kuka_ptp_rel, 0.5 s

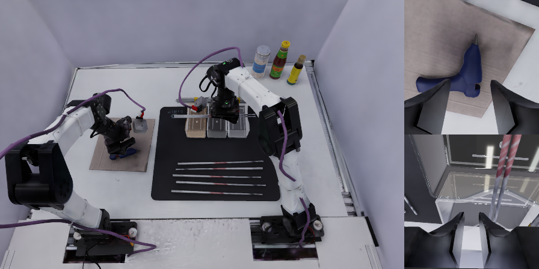R joints 26 133 120 -81 -2 -61, 387 -144 82, -7 0 -100, 100 -4 -7, 19. L joints -3 97 66 -55 19 72, 299 270 70, 7 -33 -94, -97 -26 2, 53. Camera -98 -26 857, 48 0 -88, -4 -100 -2

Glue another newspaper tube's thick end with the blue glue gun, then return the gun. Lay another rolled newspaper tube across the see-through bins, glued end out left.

R: PTP_REL {A1 8.18, A2 -19.36, A3 -34.15, A4 14.10, A5 1.23, A6 7.16}
R: GRIP(19.2)
L: PTP_REL {A1 0.00, A2 0.01, A3 0.00, A4 0.00, A5 0.00, A6 -0.07}
L: GRIP(53.6)
